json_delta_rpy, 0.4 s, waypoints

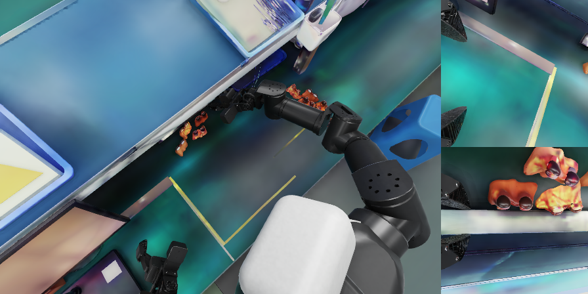R 645 -245 30, 70 38 -61, 65 1 76, 38. L 294 261 92, 56 -12 -82, -75 -48 -44, 92. Camera 214 40 1007, 22 -19 -96, -65 -76 0

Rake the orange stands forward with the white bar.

{"right": {"position": {"x": -26.1, "y": 0.8, "z": -1.7}, "rotation": {"roll": -0.2, "pitch": 4.6, "yaw": 0.0}, "grip": 0.35}, "left": {"position": {"x": 0.1, "y": 0.0, "z": -0.1}, "rotation": {"roll": 0.0, "pitch": 0.1, "yaw": 0.1}}}
